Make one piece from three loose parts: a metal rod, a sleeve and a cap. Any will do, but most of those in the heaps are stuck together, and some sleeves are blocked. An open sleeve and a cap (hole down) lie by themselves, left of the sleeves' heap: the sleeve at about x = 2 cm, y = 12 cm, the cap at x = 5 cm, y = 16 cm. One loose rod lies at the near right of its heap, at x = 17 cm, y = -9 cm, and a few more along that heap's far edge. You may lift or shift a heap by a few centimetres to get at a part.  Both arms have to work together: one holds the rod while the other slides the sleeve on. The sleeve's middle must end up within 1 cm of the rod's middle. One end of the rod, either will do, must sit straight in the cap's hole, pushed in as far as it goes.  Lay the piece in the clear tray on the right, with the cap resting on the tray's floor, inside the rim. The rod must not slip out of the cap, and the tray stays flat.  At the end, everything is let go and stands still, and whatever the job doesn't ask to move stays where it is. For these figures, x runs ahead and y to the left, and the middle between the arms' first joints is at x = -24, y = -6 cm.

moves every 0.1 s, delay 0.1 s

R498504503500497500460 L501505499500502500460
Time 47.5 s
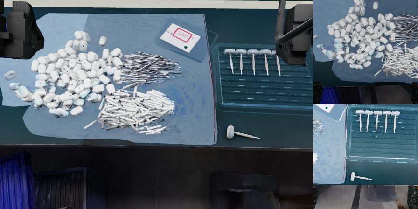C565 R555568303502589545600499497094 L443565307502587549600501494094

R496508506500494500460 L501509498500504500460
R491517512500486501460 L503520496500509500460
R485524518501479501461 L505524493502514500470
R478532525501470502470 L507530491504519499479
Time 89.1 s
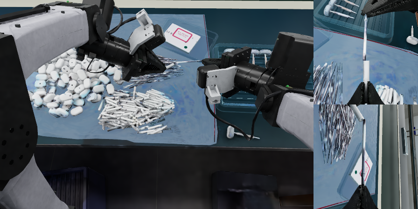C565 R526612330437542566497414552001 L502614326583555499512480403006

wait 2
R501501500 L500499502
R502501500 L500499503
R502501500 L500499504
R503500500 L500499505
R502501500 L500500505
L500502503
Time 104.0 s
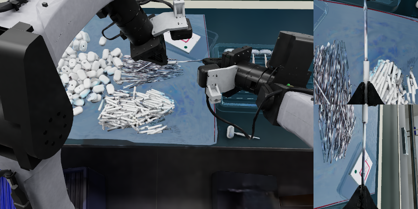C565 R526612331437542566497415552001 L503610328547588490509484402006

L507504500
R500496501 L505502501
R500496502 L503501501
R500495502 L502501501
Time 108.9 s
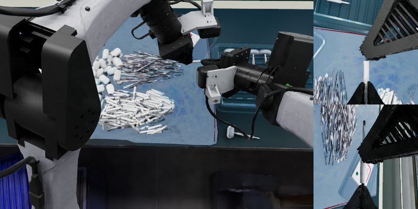C565 R526612330436542565497415553001 L518611329549587489509482402006

L495503498
L495503498
L495503498
L495503498
L496503498
L496503498
L496502498
L497501499
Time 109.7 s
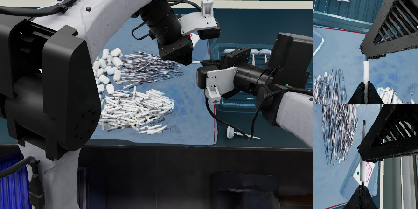C565 R526613330437543565497415553001 L517612329548587489509482402006

R501498502 L498500499
R500498502 L498500499
R501498502
R501498502
R501497502
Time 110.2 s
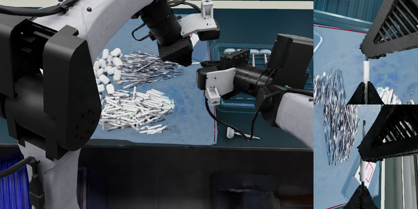C565 R526614330437543564497416554001 L517612329547587488509482402006

R500497502
R500497502 L499499499500500501523
R500497502 L499499499500500501523
R500498501 L502496500500500499514
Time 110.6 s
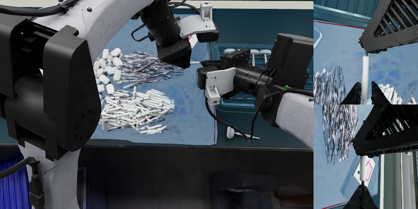C565 R526613330438543565497415552001 L515614328544589488510482402021

R498499499 L507492504501500495500
R498500498 L508492505502500494500
R498500498 L509492505502500494500
R498500498 L509492504502500495500
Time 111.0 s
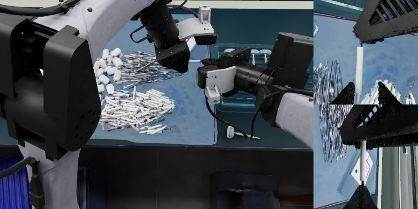C565 R526613331438542566496414551001 L515614328542590487511481402028

R498500498 L508492505502500495500
R498500498 L506491506502500496500
R498501497 L504490506502500497500
R498502497 L498486505
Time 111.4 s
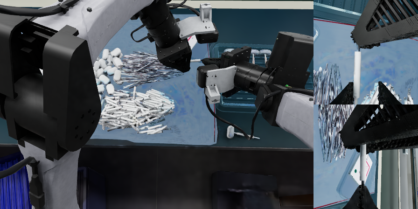C565 R526613331438542566496414551001 L516613328545588487510481402028

R498501497 L492484503
R498500498 L474486497499498505500
R499500498 L458490492497496510500
L438501483496493518500
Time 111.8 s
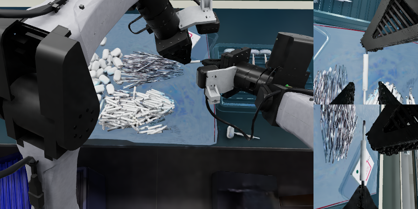C565 R526613330438543565497415552001 L515608330546588490510483402028

L424509477496491524500
L414517471496490528500
L411522472496490530500
L410524474496490531500
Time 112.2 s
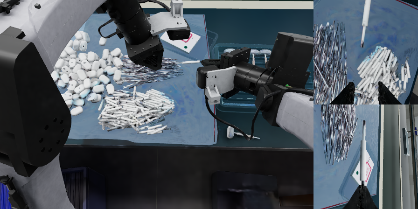C565 R526613330437542565497415552001 L495609325532594491523483404028

L410524475497491532500
L410522476497491532500
L410521477498491532500
L414521480499492531500
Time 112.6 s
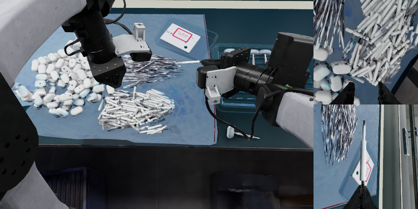C565 R526613330437542565497415552001 L471616317509599489538486409028

L418522481499493530500
L435526485499495525500
L449530490499497521500
L467530495500500515500
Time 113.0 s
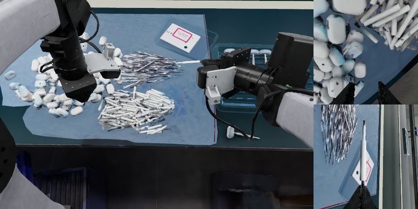C565 R526613330437542565497415552001 L451624312489598486549493413028

L477529498500501512500
L483524498500501509500
L485520497499501508500
L487515495497501507500
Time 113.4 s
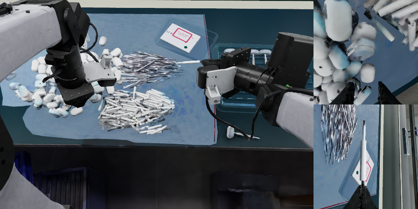C565 R526613330437542565497415552001 L447630312484598489550499413028

L487512494496501507500
L487510493495501507500
L487510491495501507500
L487510491495501507500
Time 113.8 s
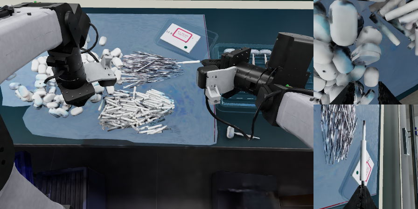C565 R526613330437542565497415552001 L447631313483598491550501413028

L487510490494501507500
L489509491495500506500
L492507493496500504500
L494503495497500503500
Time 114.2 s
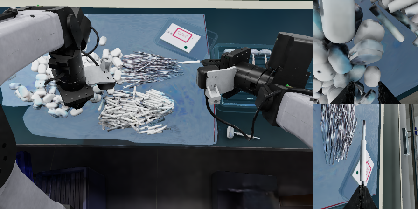C565 R526613330437542565497415552001 L445632312479597489549500413028

L496502496
L497502496
L499500497
L500500497
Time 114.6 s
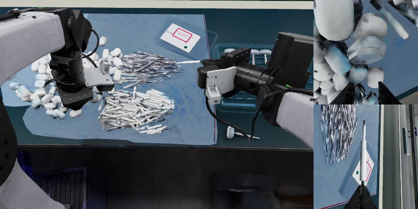C565 R526613330437542565497415552001 L444633311477597488549500413028

L500500498
L500500498
L500499498
L500500498
L500500498
L500500498
L500499498
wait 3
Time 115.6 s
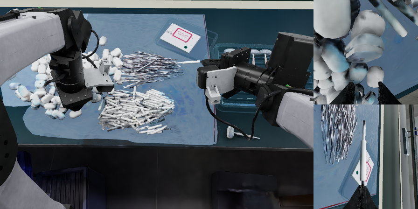C565 R526613330437542565497415552001 L444633311477596487549500413028

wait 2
L501497500
L501494499
L500491496
L499489494501501499500
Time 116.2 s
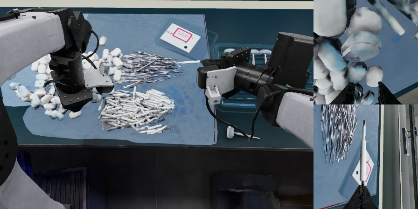C565 R526613330437542565497415552001 L444633310477596485549499413028

L498490494
L496491493503502499500
L496491493503503499500
L497491496504503499500
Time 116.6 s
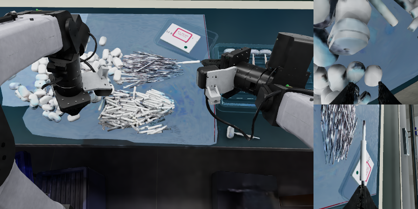C565 R526613330437542565497415552001 L443633307477596483549496413028

L499492500505502500500
L499494502505502500500
L500494504506502500500
L500493507507502500500
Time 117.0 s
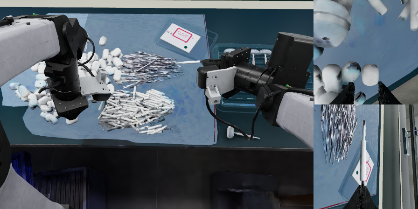C565 R526613330437542565497415552001 L442634304477595481548494412028

L500492509507501500500
L500492510508501500500
L500492511508501500500
L500492511508501500500
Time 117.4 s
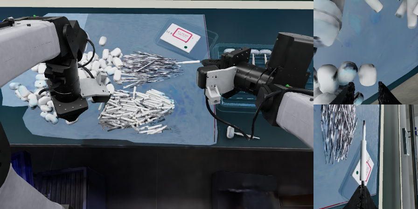C565 R526613330437542565497415552001 L442634304477595481547494412028

L500492510507501500500
L500496507505500499500
L501499504
hold
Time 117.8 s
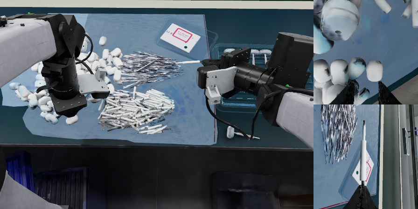C565 R526613330437542565497415552001 L442631306477596487547499412028

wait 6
L501497499
L501493500
L502486500
L502479500
L503474501
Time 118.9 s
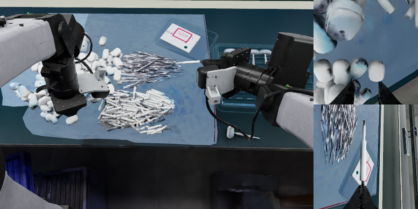C565 R526613330437542565497415552001 L442631306477596488547500412028

L503470502
L503475501499501500500
L502481499498502500500
L497487501498508499509
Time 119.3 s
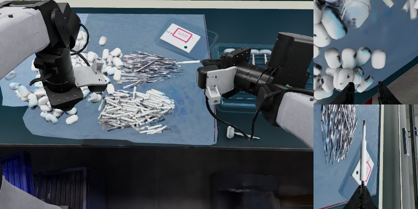C565 R526613330437542565497415552001 L441625307477597489547501412028

L492489504499513498509
L493490506500512498505
L491490508501512498500
L491491510502512498500
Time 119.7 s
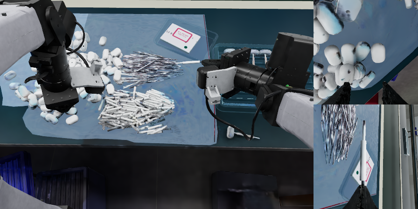C565 R526613330437542565497415552001 L440624307477597489538498408036

L491491512502513498500
L491491514503513497500
L495491514504510498500
L495491514505510498500
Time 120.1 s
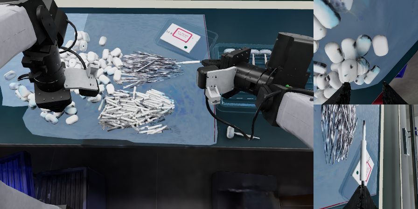C565 R526613330437542565497415552001 L437624307477597489528496404036

L495492515505510497500
L495492514505509497500
L497493512504506498500
L500493511504504499500
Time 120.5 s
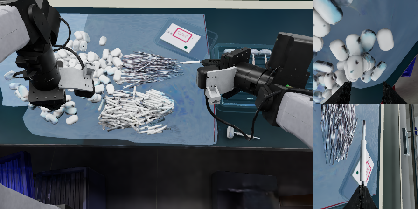C565 R526613330437542565497415552001 L435623308478597492520496402036

L501493510504502499500
L501493510504501499500
L501493510504501499500
L501493509504501499500
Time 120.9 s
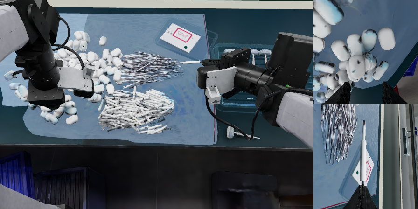C565 R526613330437542565497415552001 L435623309478597493518497402036

L501495506
L501497503
hold
hold
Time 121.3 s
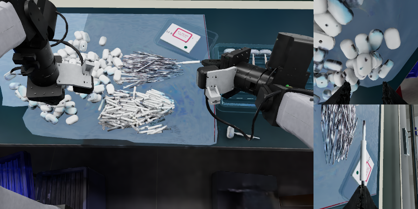C565 R526613330437542565497415552001 L435621311479598496517500401036

hold
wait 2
L501502496499496500491
L502503493499493501491
L504505485498486502495
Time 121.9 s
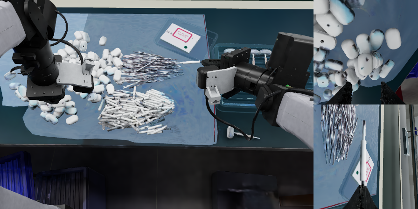C565 R526613330437542565497415552001 L435621311479598496518500402031

L506506477498479503500
L507509470497475504500
L508512464495473504500
L508517469494478504500
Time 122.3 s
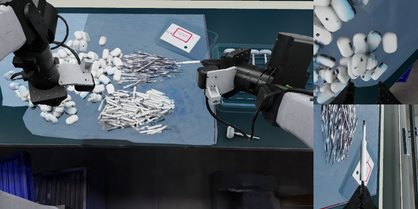C565 R526613330437542565497415552001 L436622308479598495535503406028

L505520473494483503500
L504519478495489503500
L502518484496493503500
L502517490497496503500
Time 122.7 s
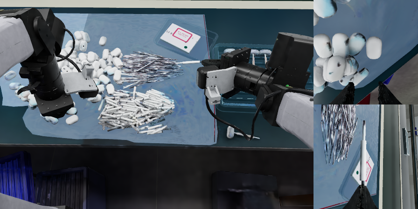C565 R526613330437542565497415552001 L437626303480597489549500413028

L501516492498497502500
L501517492497498502500
L501518491496499502500
L501518491496499502500
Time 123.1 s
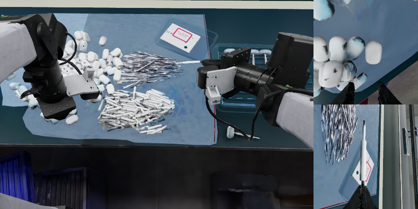C565 R526613330437542565497415552001 L438628303479597490551502414028

L501519490495499502500
L501517490495499502500
L501515490495499502500
L501515489494499502500
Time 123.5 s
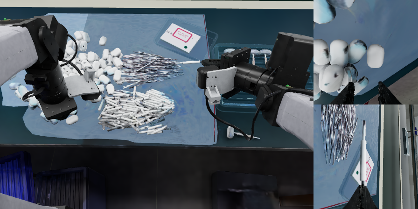C565 R526613330437542565497415552001 L438629303479597491551503414028

L501515488494499502500
L501514488494499502500
L501514488494499502500
L500512489494499502500
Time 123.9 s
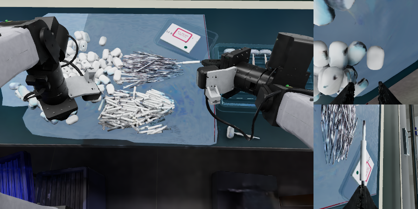C565 R526613330437542565497415552001 L438630303479597491551503414028

L499511490495499502500
L498511491495499501500
L498510491495500501500
L498510492495500501500
